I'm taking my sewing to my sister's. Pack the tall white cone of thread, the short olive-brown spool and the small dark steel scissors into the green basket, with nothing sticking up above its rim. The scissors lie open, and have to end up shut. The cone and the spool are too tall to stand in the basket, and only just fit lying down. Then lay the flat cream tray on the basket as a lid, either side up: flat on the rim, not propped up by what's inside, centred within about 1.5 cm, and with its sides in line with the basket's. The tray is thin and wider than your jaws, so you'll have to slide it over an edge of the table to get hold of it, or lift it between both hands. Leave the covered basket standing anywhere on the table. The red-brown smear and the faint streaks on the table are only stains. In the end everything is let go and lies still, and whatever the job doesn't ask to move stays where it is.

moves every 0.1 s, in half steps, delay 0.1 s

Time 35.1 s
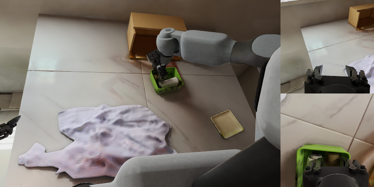C556 R566711411514598515455493589045e617589349 L430660323523558578595502470062e444628184

R491446491 L604516549494518503500
R487422487 L617518559496520504500
R493404485502500504500 L633518564496522504500e421466575
R506400480 L633518564496522504500e413456595
R543426472497500508500e558444461 L633522560494524503500
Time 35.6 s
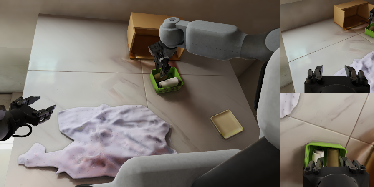C556 R565695408514598514455493589044e621581345 L456663339532561572590504457060e429619198

R567454468495500510500e580458455 L631522558494522503500
R608486463493504509500 L634522554494522503500
R620504456491504513500 L636522550494524503500
R631514453491504515500 L637524542496524504500
R631514453491504515500 L633524536496522504500
